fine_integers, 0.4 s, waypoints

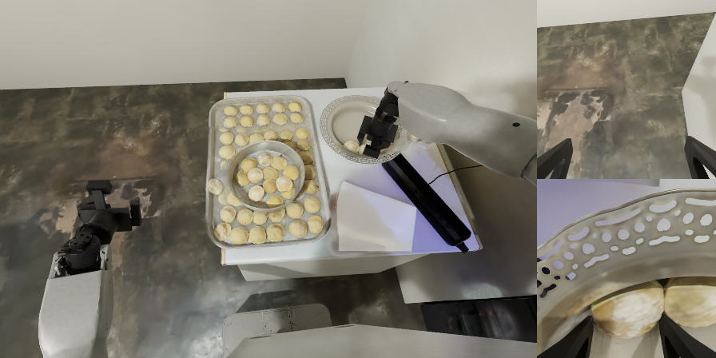R 623 -341 90, -2 -3 -100, 50 86 -3, 51. L 477 414 145, 80 7 -60, -2 -99 -13, 89. Base. Head -6 63. Camera 166 52 814, 45 -6 -89, -11 -99 1
62257,-34097,9023,-8174,-30233,470,5130,47675,41354,14488,-27120,1117,-13512,8896,0,0,0,-969,11057

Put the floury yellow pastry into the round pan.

62055,-33952,8774,-8172,-30211,482,4660,47675,41354,14489,-27108,1139,-13538,8894,0,0,3,-969,11069
